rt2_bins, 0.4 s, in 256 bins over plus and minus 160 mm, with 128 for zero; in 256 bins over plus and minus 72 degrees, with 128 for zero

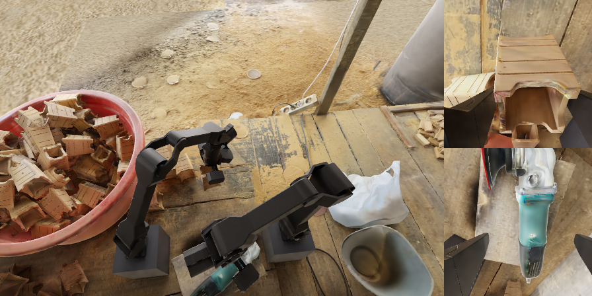R -76 -39 262, 0 -1 -100, -85 -53 1, 86. L 278 2 163, -2 16 -99, -98 -18 -1, 63. Camera -192 -24 1009, 56 -4 -83, -10 -99 -2

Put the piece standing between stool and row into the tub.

0 128 128 128 128 128 128 0 118 165 206 114 119 143 191
